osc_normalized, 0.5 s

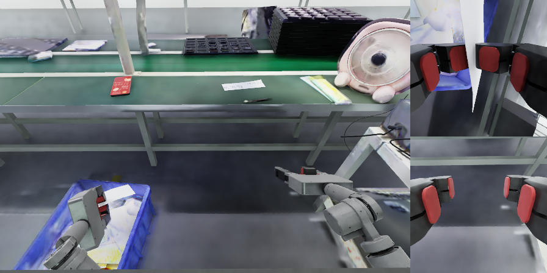R 708 -408 427, 75 -1 -66, -1 -100 0, 106. L 593 467 375, 69 28 -67, 64 20 74, 1. Base. Camera 133 0 1184, 74 0 -68, 0 -100 -1

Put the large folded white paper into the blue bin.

[0.000, 0.000, 0.000, 0.000, 0.000, 0.000, -1.00, -0.054, 0.030, -0.160, -0.025, 0.046, -0.024, 1.00, 0.000, 0.000, -0.004]
